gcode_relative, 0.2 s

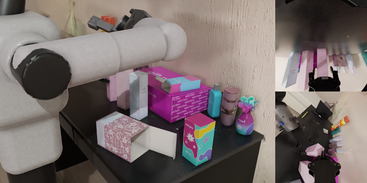R 447 309 222, 22 78 -58, 79 20 58, 0. L 408 341 105, 83 -24 -50, 27 96 0, 70. Camera -118 -704 559, 51 76 -41, 83 -56 0

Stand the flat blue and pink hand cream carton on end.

T1 G91 G1 X0.1 Y-0.1 Z0.0
T2 G91 G1 X-4.4 Y1.8 Z2.5 A0.0 B0.0 C0.0 S70.0
